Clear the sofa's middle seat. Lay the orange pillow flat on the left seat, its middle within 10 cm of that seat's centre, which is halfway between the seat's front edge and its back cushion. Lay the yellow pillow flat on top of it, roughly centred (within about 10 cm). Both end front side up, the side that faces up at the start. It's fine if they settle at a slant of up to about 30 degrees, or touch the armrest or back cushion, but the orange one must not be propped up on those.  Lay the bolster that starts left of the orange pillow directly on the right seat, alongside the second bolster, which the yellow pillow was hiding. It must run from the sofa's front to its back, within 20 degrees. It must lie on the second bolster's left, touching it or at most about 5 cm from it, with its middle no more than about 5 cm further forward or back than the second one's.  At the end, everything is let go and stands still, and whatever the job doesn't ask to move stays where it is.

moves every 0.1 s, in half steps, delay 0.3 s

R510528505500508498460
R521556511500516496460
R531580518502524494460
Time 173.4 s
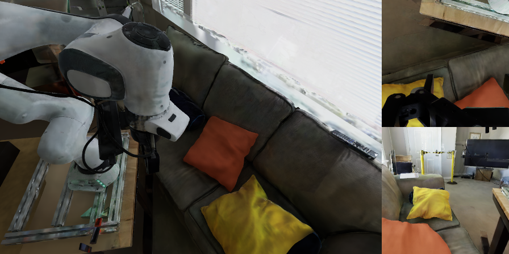C550 R470617324482598496466498594088e366547352

R527572516502522494460
R529576518504526494460
R531578518503528492460
R535588520503532490460
R527572514503526492460
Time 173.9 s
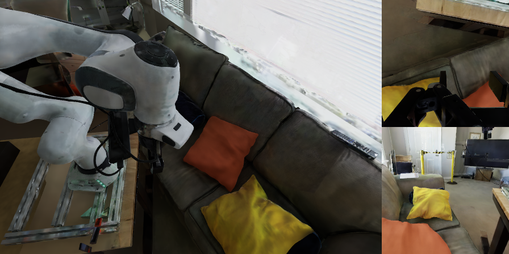C550 R474628326483599496474499597049e369546352

R527574514503526492469
R529576516503528490478
R533586518503532490487
R525570514503526492500
R527574512502528494500
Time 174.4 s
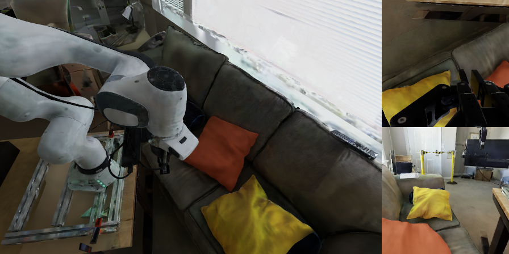C550 R479641329488599499488500599004e374544353

R531576514501530492500
R535586516501532492500
R525570514502526494500
R527574516502526494500
R531576518501528492500
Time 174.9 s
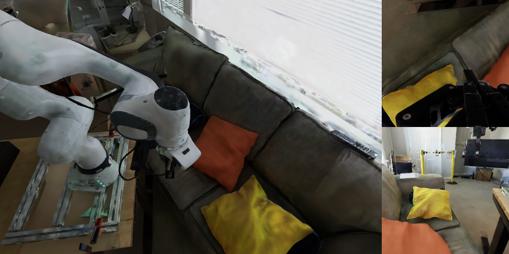C550 R485655332493600501503499600000e382542353

R535584520501530492500
R527570518502524494500
R527574518502526494500
R533578522502528494500
R538586526501530492500
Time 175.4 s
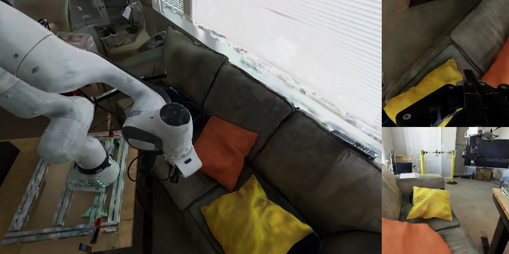C550 R490669334497600502517499598000e394540353

R530572522502524494500
R529576520502524496500
R531580520502528494500
R537588522501530492500
R529572518502524494500
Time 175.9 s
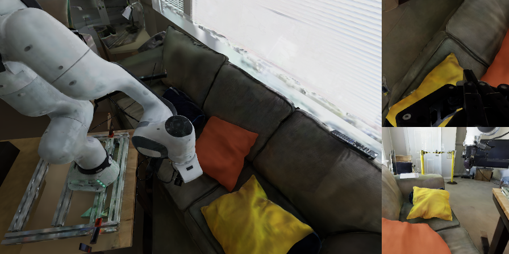C550 R495682337501600503531497595000e408540354

R529576518500524496500
R535580516500526494500
R543586517499530492500
R537572514500522494500
R537578514500520496500
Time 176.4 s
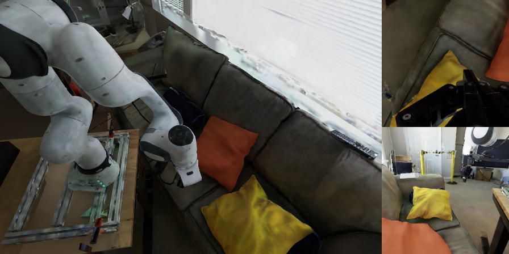C550 R499695341506600503545495589000e425543356

R541582511500522494500
R545590511499526492500
R536576504500520494500
R534580502502520496500
R538584504502522494500
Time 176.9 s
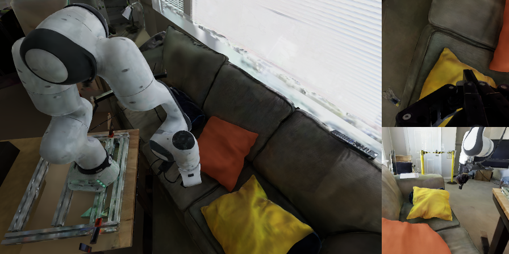C550 R505708345510599502558492581000e441550358

R545590507501526492500
R536574506502522494500
R535580508502522494500
R539584509501526492500
R541586511501530492500
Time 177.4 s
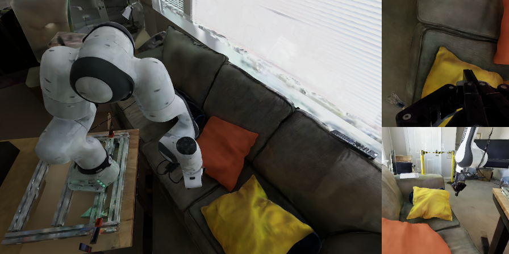C550 R510722347513599500568490573000e456561356

R535576510502526494500
R531570508502524494500
R529560508502522494500
R526552506504522494500
R522544505504520494500
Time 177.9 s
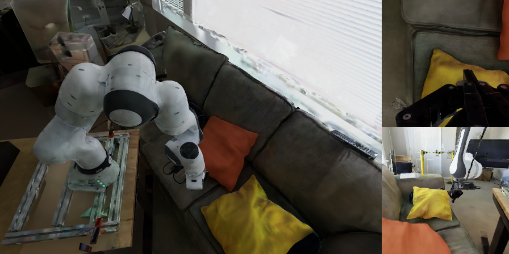C550 R515736349517599498576488564000e467574351

R518536503502518496500
R516530501502514496500
R514524503502512496500
R512522503502512496500
R510520503502512498500
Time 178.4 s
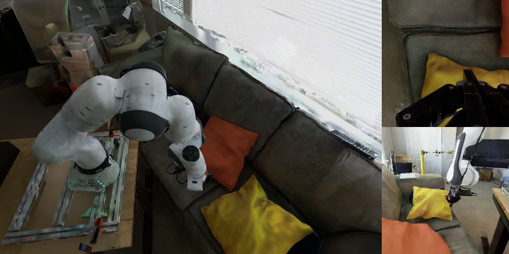C550 R519744350519598498580486558000e472583349

R510520501502512498500
R508516499502510498500
R506510500500510498500
R502506500500508498500
R502502500500506498500
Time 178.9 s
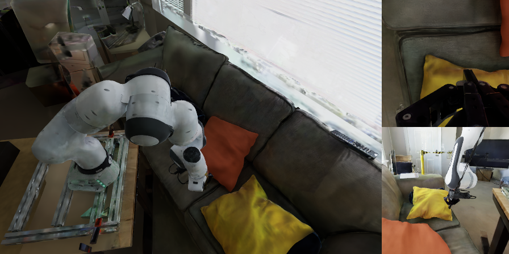C550 R521747351520598497582485555000e474587348

R500500500500506498500
R500498500500506500500
hold
hold
hold
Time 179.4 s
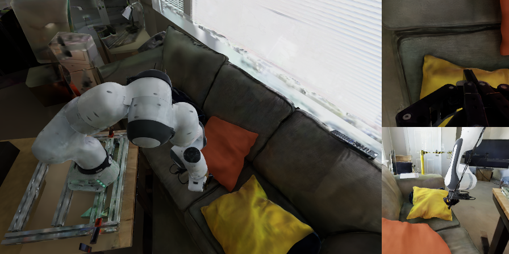C550 R521748351520598497583485553000e475589348

hold
hold
hold
R504530498
R510560495
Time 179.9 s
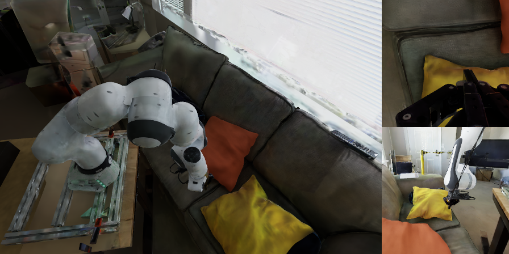C550 R521748351520598496584484552000e476591348

R513588491
R513578489
R517586483
R521592481498496496500
R523586480498494496500
R523590478498496496500
R523592478
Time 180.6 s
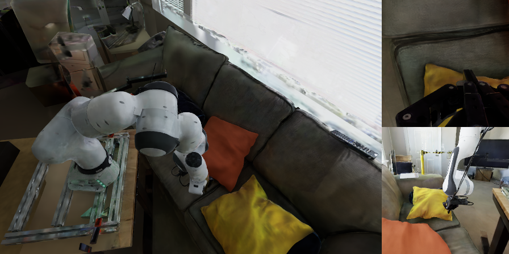C550 R522760351519598497585485550000e479601347

R525592478
R525594480498496496500
R523594478498494498500
R523594476498494498500
R521576457498494498500
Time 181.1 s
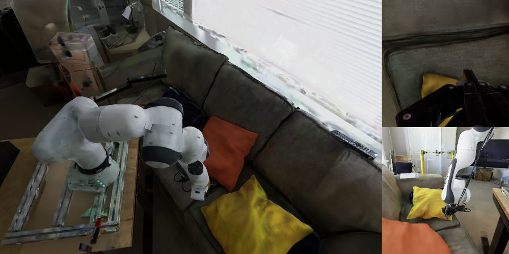C550 R525775349519598497585484550000e481615345

R520558441498494498500
R509536427500494500500
R501520420502494500500
R484514411
R471516400
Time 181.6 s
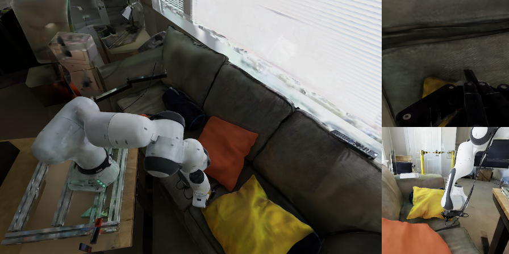C550 R527786343521598496585484550000e481626343

R461516390
R454516383498494502500
R450518381496494504500
R450516385496494504500e471506426
R455516401498494504500
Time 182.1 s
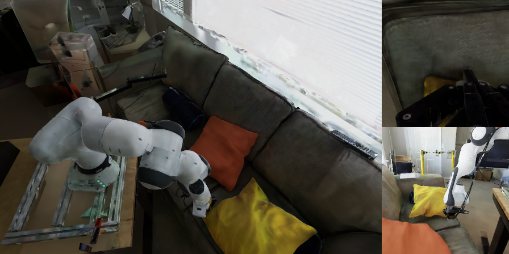C550 R526786331522598498585482550000e478627332

R467512424500492502500
R474510438500492502500
R477510449500492502500
R479510453500494502500
R481508455498494502500
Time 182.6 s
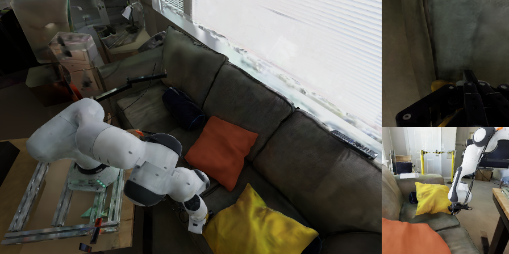C550 R521787315521598496585483549000e474627322

R483508455498494502500
R485508455498492502500
R487508455498492502500
R487508453498492502500
R489508451498492500500
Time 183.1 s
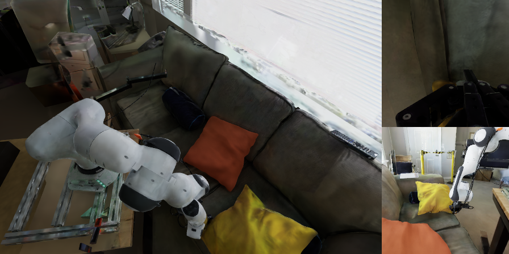C550 R520787311521598497586483549000e472627318

R491506452498492500500
R491506458498494500500
R494506464498494500500
R496506470498494500500
R498506474498492500500
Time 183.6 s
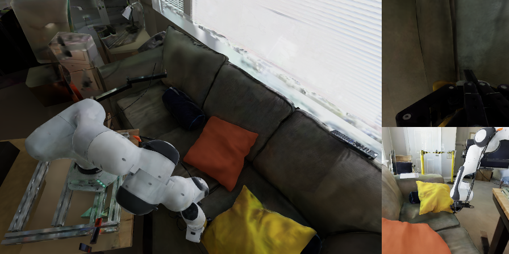C550 R519787308521598497585483549000e471627316

R498506474498492500500
R498506476498494500500
R499504478
R499504480
R501504480
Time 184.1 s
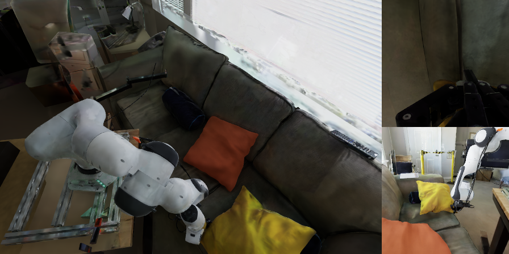C550 R518788307521598498585483550000e471627315

R501504482
R501504486
R496506500
R495506510
R495504514
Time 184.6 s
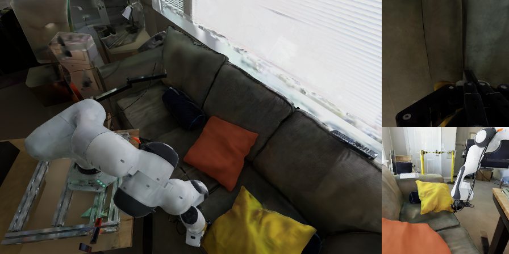C550 R519788303521598496584484551000e470627315

R497502512
R501498510
R503496508
R502496506
R502496506
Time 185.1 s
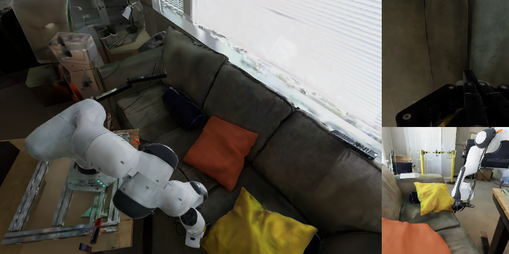C550 R518789304521598497584484552000e470628315

R502496506
R500496504
R500496502
R498496500
R498496500
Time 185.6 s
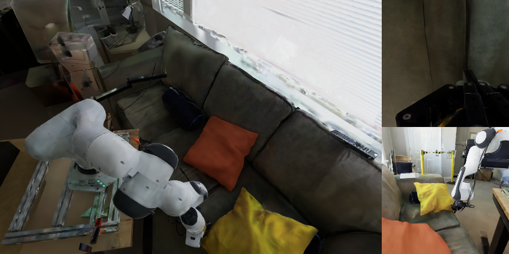C550 R518789304521598497584484552000e470628315

R488466533500500500540
R476434566500500500540
R474404594502498498540
R473382608502496496540
R479368608504496496540
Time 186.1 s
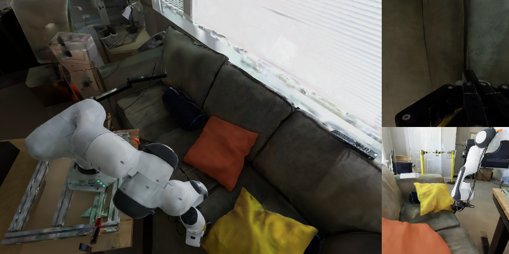C550 R518787307521598498583483553011e470625315

R483362601506494494540
R490360595505494492540
R498360590507494489540
R508366590509492487534
R518372589509492487526
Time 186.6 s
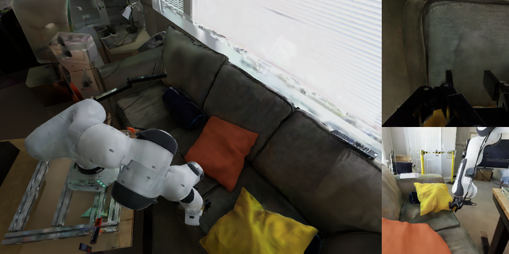C550 R519768329526597503578477558053e471611317

R529394578507492488517e488418525
R536416568505492488509e494436530
R542432561505494490500
R529456542504498494500
R541468543504498494500
